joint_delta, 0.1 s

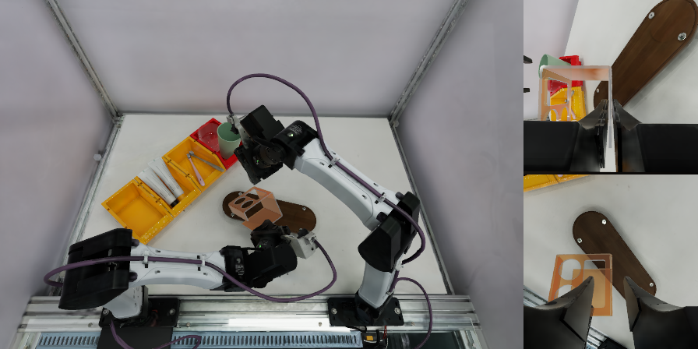R joints 45 107 108 -60 3 5, 316 -5 215, 41 33 -85, 62 -79 -1, 40. L joints -80 94 52 3 -50 23, 201 -41 136, 84 -37 -39, -52 -40 -75, 4. Camera -115 3 862, 55 -3 -83, -1 -100 3

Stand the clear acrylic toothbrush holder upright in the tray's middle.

R500574554435494492501 L500500500500500500496
